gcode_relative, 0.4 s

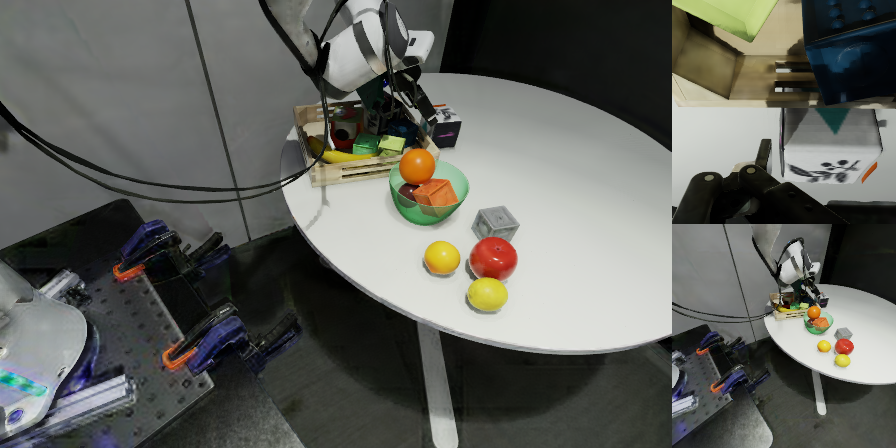R 849 45 85, 52 -29 -81, 49 87 1, 88. Camera 155 -377 509, 47 51 -72, 74 -68 1

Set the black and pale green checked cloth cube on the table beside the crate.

G91 G1 X5.4 Y-3.2 Z-9.4 A0.0 B0.0 C0.0 S87.9
